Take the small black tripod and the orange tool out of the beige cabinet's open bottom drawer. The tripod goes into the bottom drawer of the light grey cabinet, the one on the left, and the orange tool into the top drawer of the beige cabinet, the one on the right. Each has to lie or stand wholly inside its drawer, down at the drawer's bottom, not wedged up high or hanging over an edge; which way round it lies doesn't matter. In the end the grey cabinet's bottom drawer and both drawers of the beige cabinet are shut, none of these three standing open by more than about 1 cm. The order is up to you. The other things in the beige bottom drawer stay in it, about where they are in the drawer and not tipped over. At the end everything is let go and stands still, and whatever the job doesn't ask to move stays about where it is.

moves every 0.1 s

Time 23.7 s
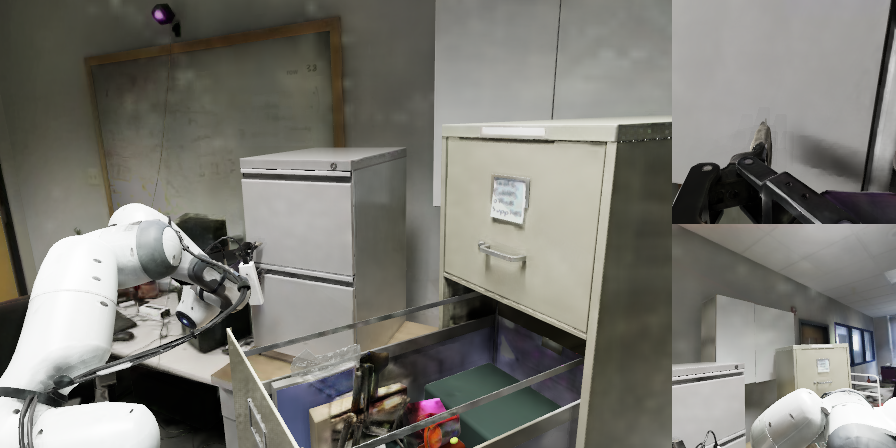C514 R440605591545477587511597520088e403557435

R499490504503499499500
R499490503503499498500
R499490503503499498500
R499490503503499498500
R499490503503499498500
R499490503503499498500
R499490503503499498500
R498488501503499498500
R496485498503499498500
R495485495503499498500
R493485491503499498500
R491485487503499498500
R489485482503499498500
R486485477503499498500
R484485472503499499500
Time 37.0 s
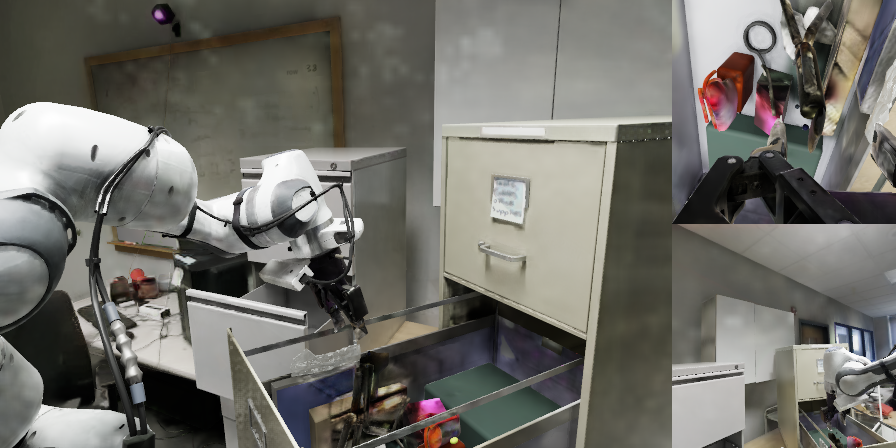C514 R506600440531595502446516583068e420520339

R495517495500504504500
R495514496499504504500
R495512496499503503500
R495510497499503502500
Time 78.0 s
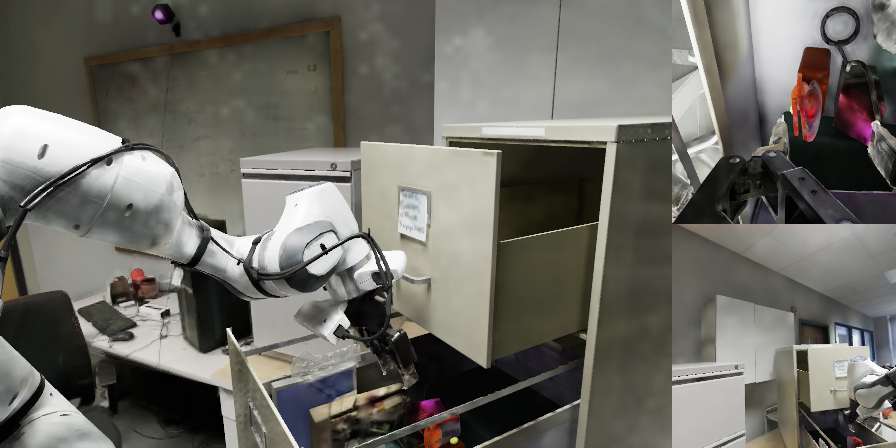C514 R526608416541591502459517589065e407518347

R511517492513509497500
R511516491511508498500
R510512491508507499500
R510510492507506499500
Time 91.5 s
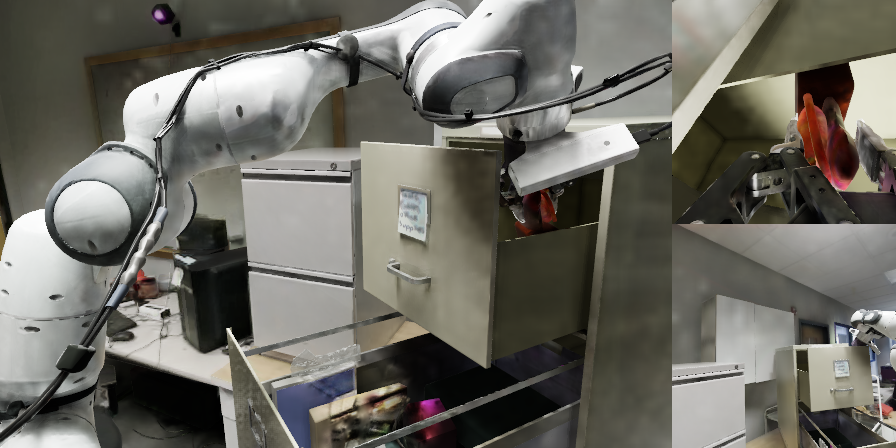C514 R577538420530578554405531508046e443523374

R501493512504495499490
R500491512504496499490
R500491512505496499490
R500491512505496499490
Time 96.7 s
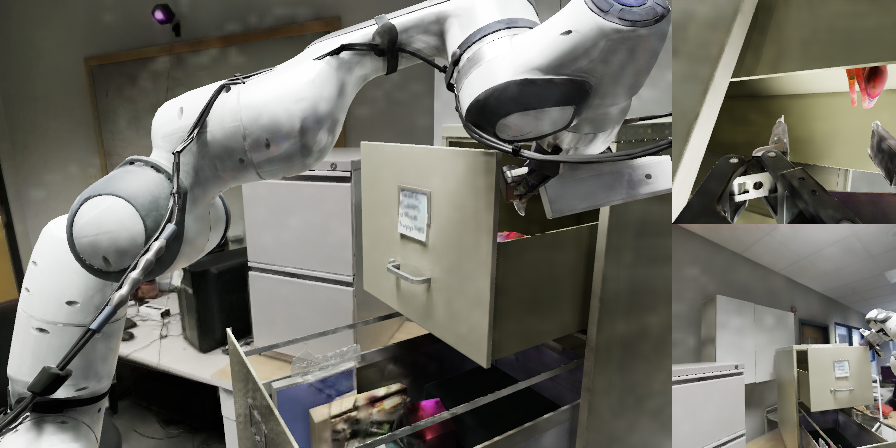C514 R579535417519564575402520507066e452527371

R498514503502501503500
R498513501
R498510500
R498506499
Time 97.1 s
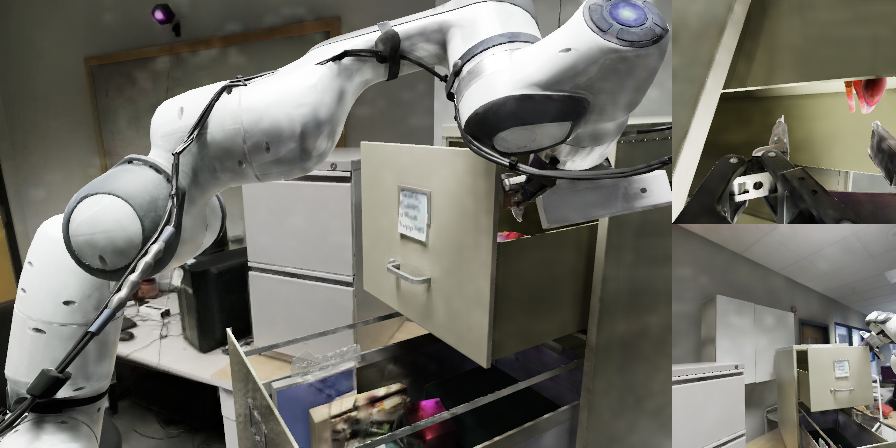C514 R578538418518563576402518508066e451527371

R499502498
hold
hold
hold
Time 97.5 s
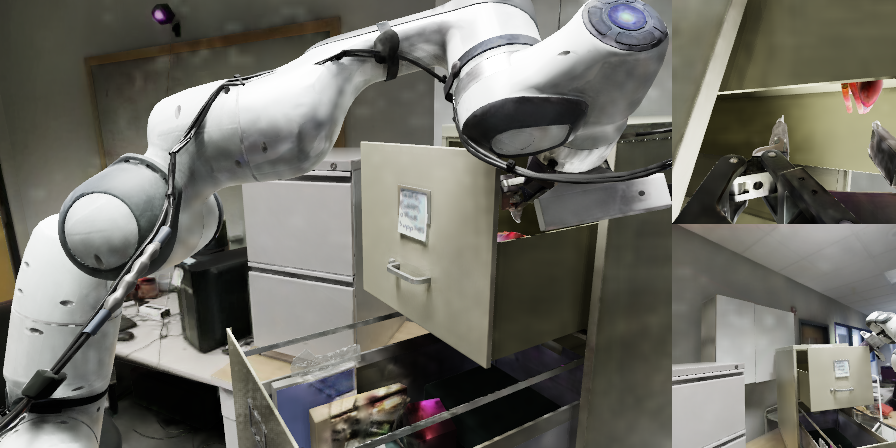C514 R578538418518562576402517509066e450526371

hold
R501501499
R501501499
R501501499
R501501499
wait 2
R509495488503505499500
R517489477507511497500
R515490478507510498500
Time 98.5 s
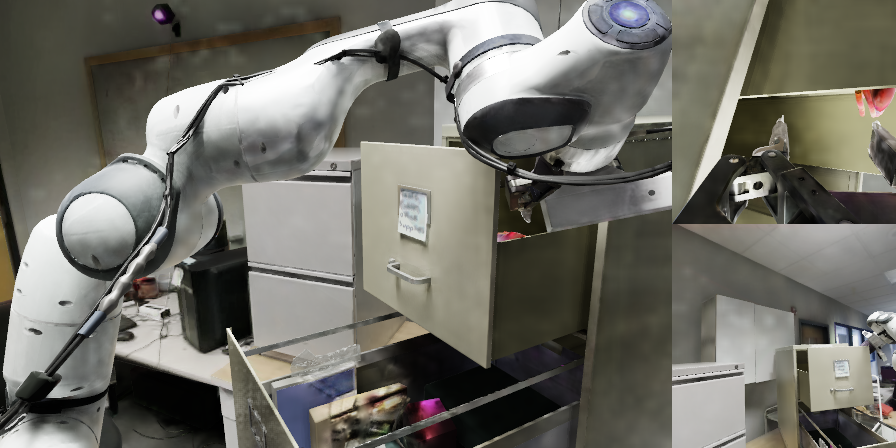C514 R581537414524561576403520514066e450526370

R509491472508511500500
R506492467508511501500
R506493463509513501500
R497496459508512503500
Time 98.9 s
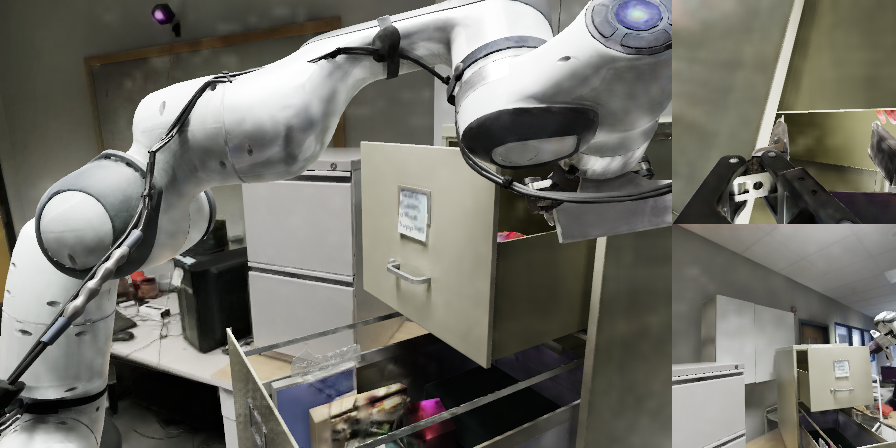C514 R585536403533558575406521525066e447524367

R487500459506510505500
R481502460505509506500
R472502463502508507500
R465504465500507508500
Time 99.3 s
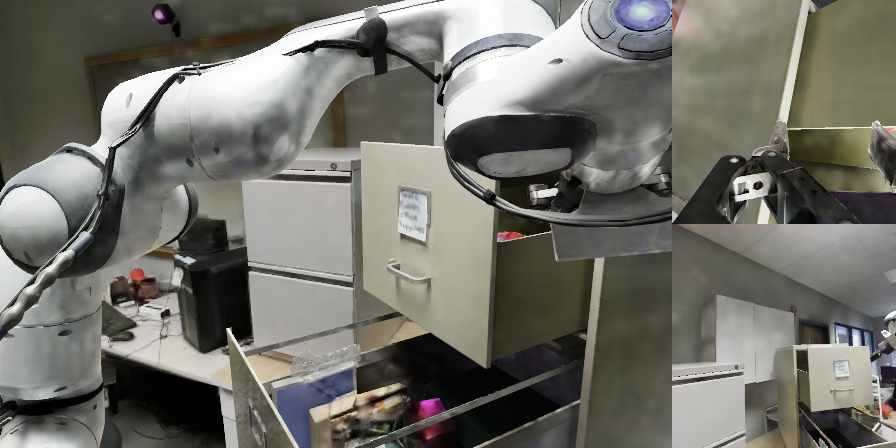C514 R581537390537557573407517534066e441522364

R462503470498505508500
R457502474498504509500
R453501476497504510500
R456501481497503509500
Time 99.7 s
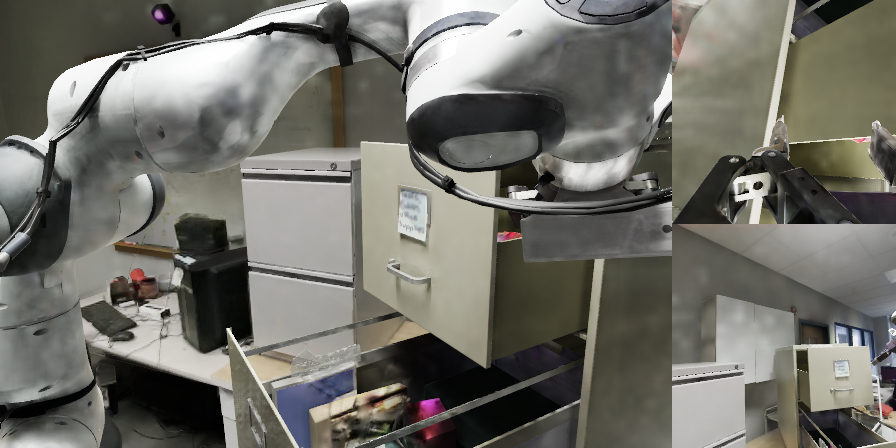C514 R572537382536563569408513537066e432519361

R452499489497502510500
R447498497497501510500
R452498502497501509500
R450497509498501509500
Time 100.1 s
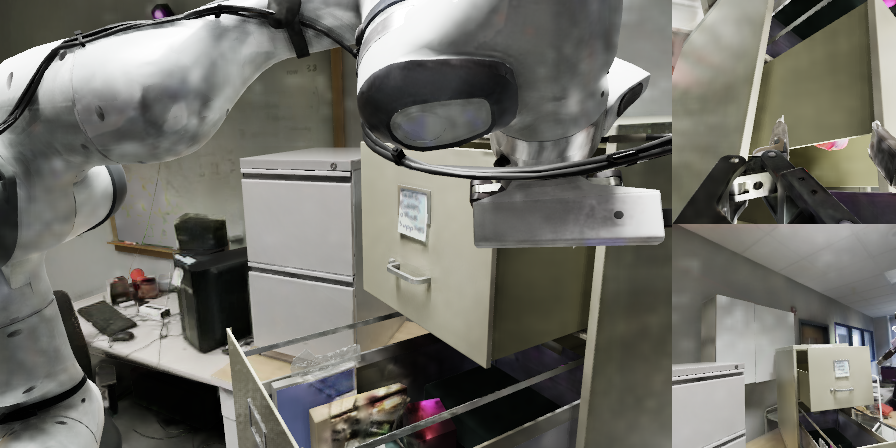C514 R560537379533569565408509538065e423517358

R448498513498501509500
R450499515498501508500
R449500517499501507500
R448501519500502506500
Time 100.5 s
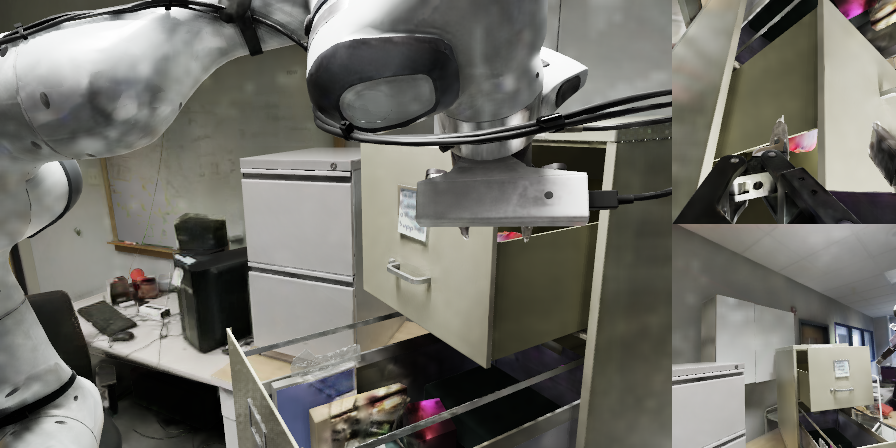C514 R548536384529573563407505537065e412516355

R448502519500502506500
R452505524501503504500
R458508529502503502500
R464510531503503501500
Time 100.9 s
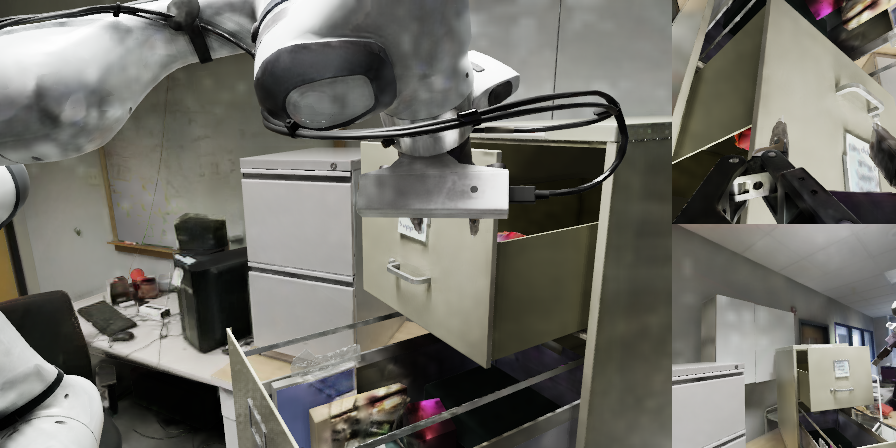C514 R535536392527573562407503536065e401517353

R484510531504503500500
R503508529505504499500
R514506521504504499500
R518503515504504500500
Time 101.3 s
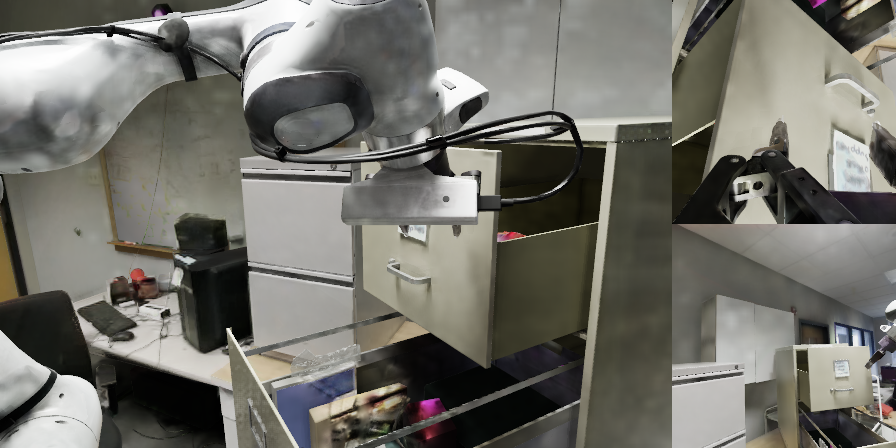C514 R534539400529572563407505537065e397518352

R518500511504504500500
R518497509504503501500
R518496509505503501500
R518495509505503501500
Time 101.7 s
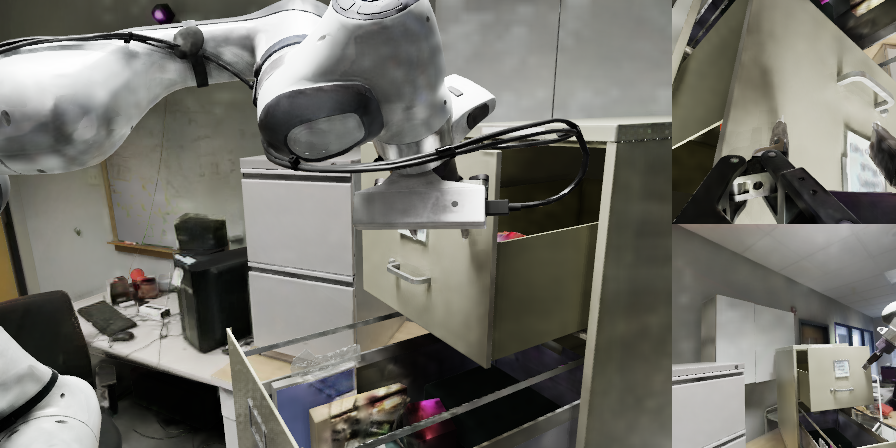C514 R537541402531571563408506538065e399517352

R519494509505503500500
R520493509505503500500
R526493512505503500500
R532493516505503499500
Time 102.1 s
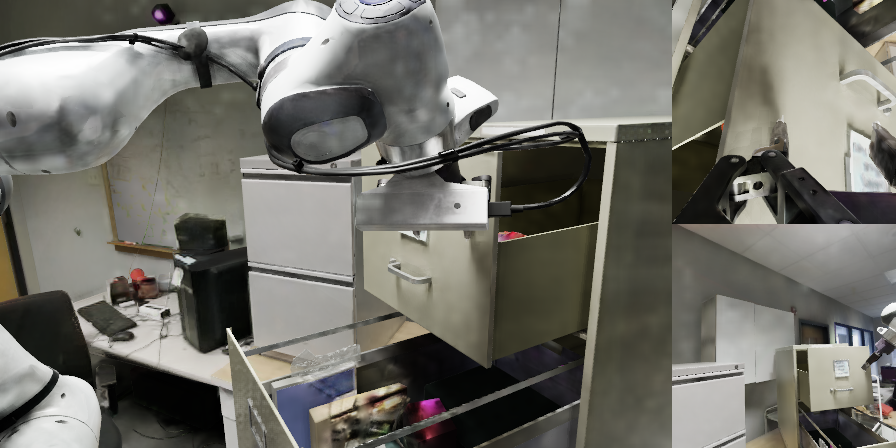C514 R538541402531571563408506539065e400517352

R543493521505504498500
R554493527506504496500
R562493531506504495500
R567493533506504495500
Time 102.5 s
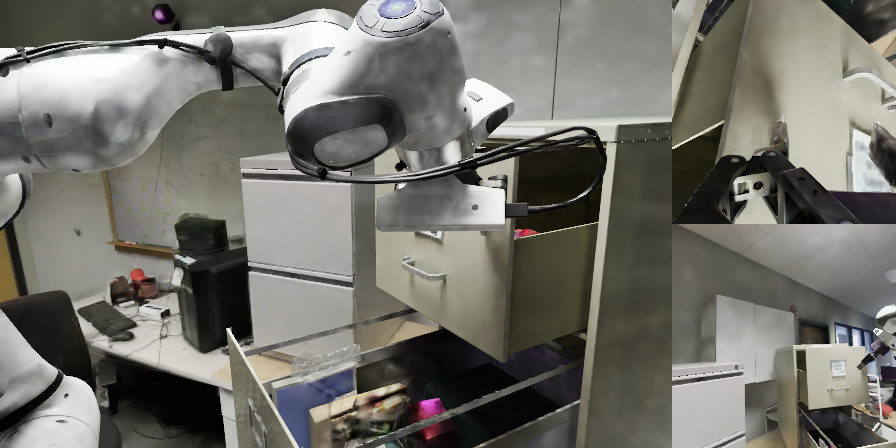C514 R546541407535569564409508541065e405517355

R569493534505504494500
R558493528504503495500
R558493528504503495500
R558492528505503495500
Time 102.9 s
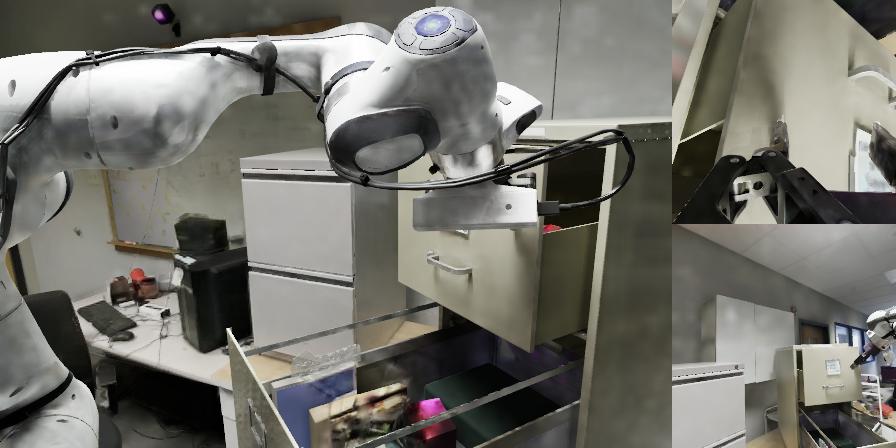C514 R559541413539566564411510544065e415516359

R561492529505503494500
R553492525504503495500
R556492527504503494500
R559492528504503494500
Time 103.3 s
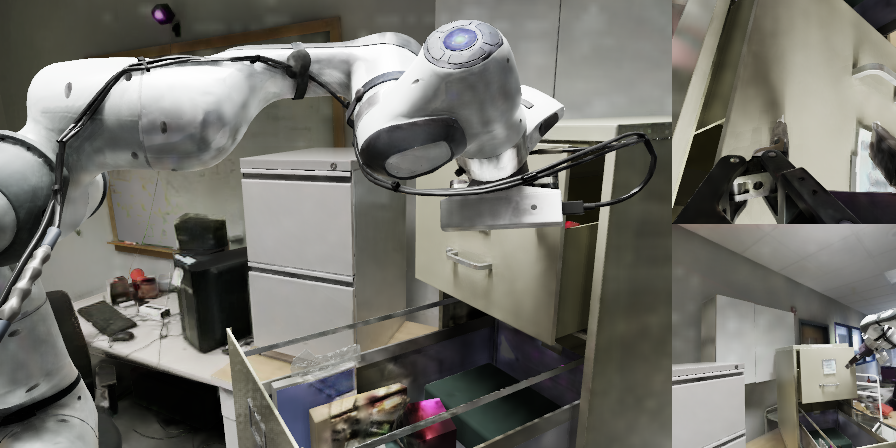C514 R569541418542564564412513545065e423517363

R553491525504503494500
R553491525503503494500
R552491524503504494500
R549491522503503494500
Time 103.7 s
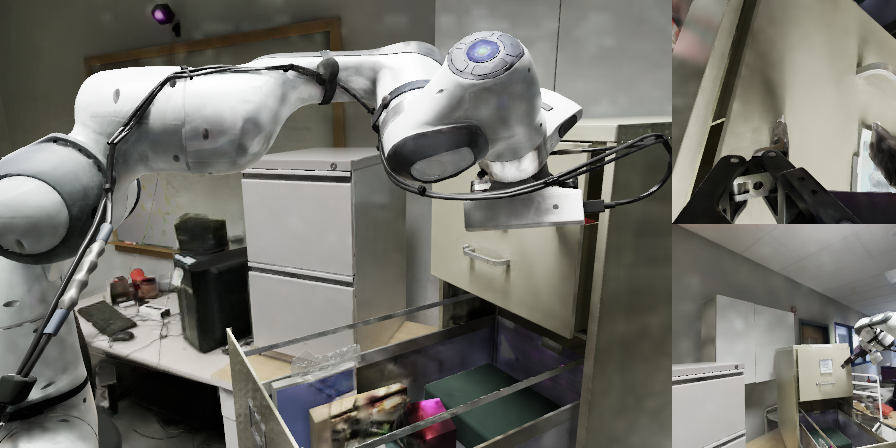C514 R578542423545562564413515547065e431518368

R546491521503503495500
R541491519503503496500
R537490517503502496500
R534490515503502497500
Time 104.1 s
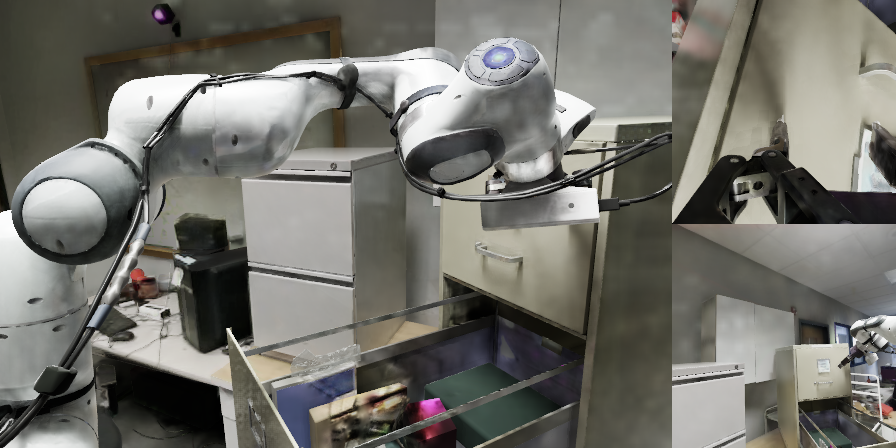C514 R585542426547561564414517548065e437520371

R531490514503502497500
R524490510503502498500
R518490507503502498500
R515490506503502498500
R513490504503502498500
R510490503503502498500
R508490502503502498500
R508490502503502498500
R508490502503502498500
R508490502503502498500
R508490502503502498500
R508490502503502498500
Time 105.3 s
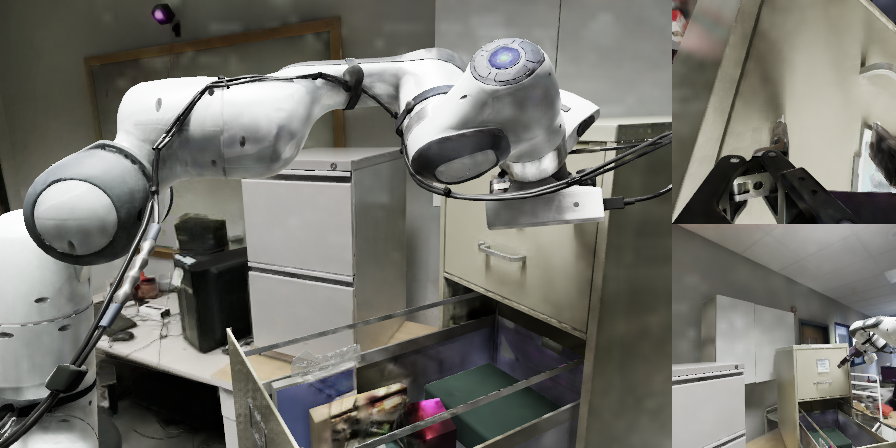C514 R586542427547561564414517548065e438521372

R508491502503502498500
R508491502503502498500
R508492503503502498500
R508492503503502498500
R508492503503502498500
R508492503503502498500
R508492503503502498500
R508492503503502498500
R508492503503502498500
R508492503503502498500
R508492503503502498500
R494493496502500500500
R481493489501498501500
R467495483500497503500
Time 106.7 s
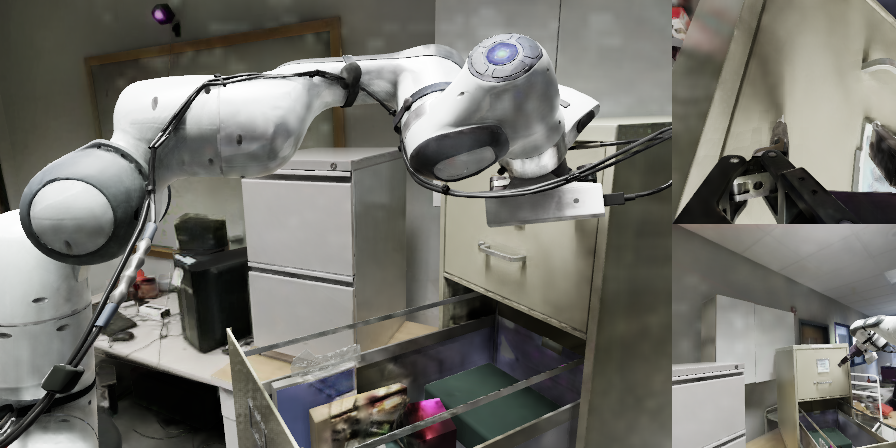C514 R586539426548560564414518548065e437520371

R464499483500496504500
R456507479499495506500
R451513476499494507500
R446517473499494508500
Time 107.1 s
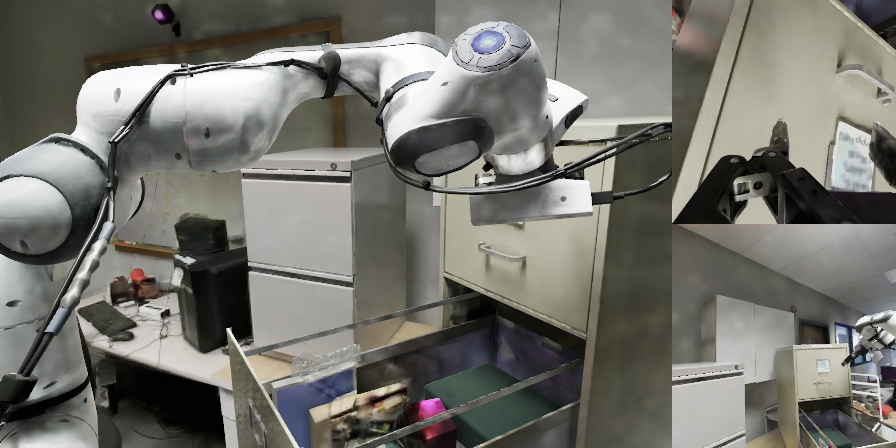C514 R577539421545561565412516546065e430518367

R453516478499495507500
R452516477499495508500
R450518476499495508500
R448520474499494508500
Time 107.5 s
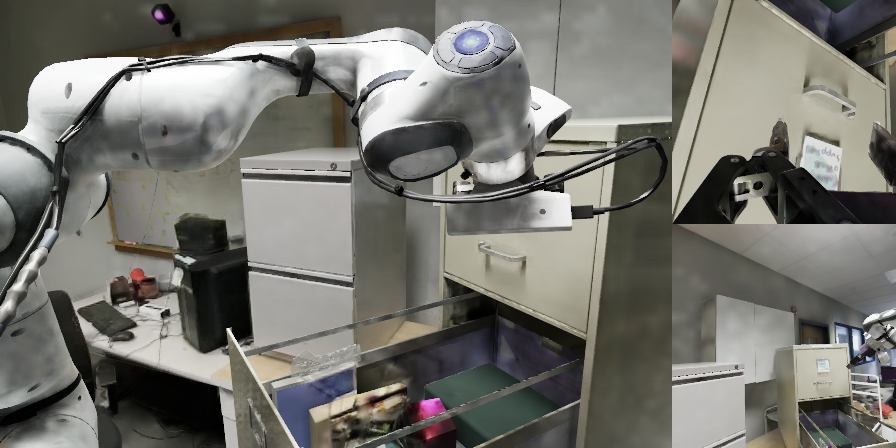C514 R567542415540563567410511543065e422517362

R455517477499495507500
R454517476499495507500
R452518475499495507500
R449520473499495507500
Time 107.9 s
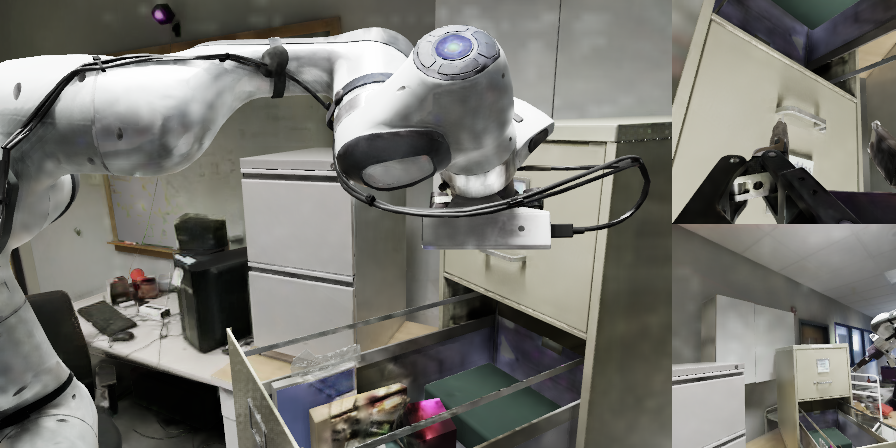C514 R556545409534565568408507540065e414516357

R456517477499496506500
R454517477499496506500
R452517477499496506500
R449519475499495507500
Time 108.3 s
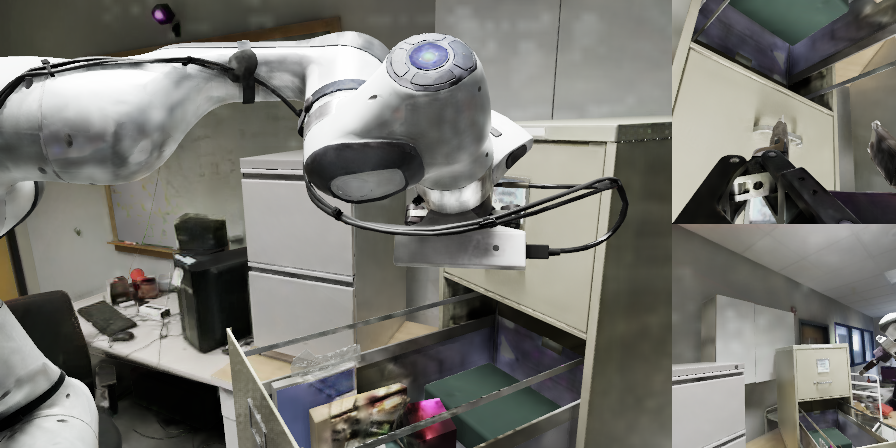C514 R546549404530567568407504537065e407517353

R456516478500496506500
R455516477500496506500
R453517476500496506500
R449519474499496507500
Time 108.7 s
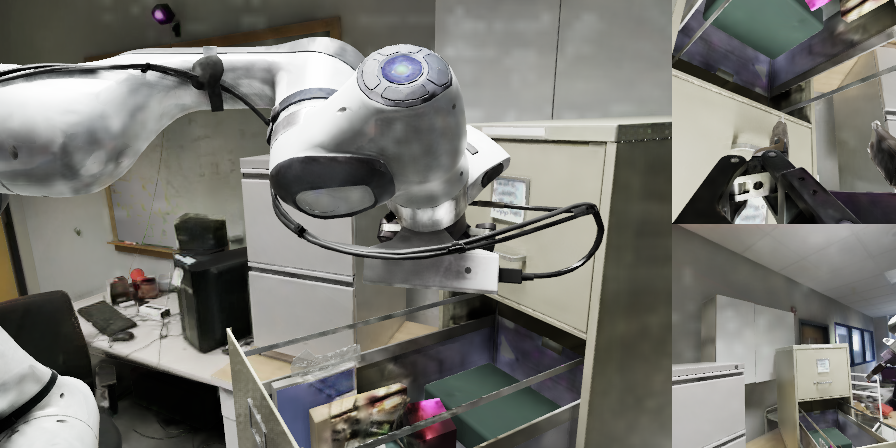C514 R535553398525568569406500534065e399518349

R457516478499497506500
R455515478499497506500
R453516478499497506500
R450518476499497507500
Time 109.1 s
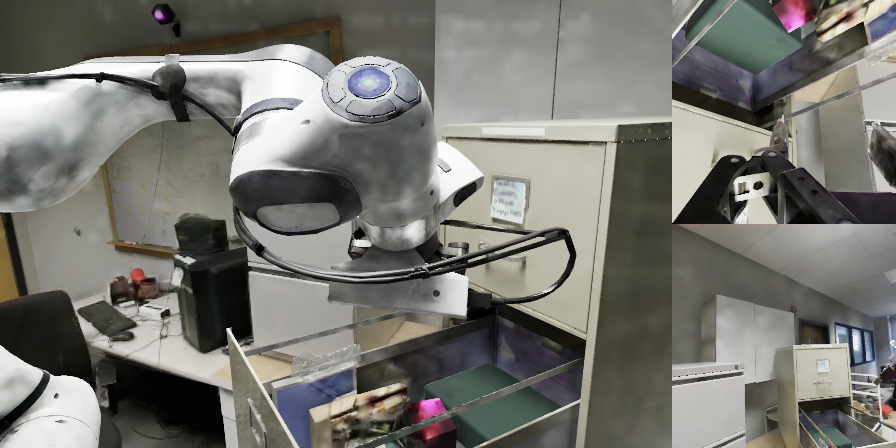C514 R525557393521570569405497532065e391520346

R457515479500498506500
R456515479500498506500
R454517479500498506500
R450519477499498507500
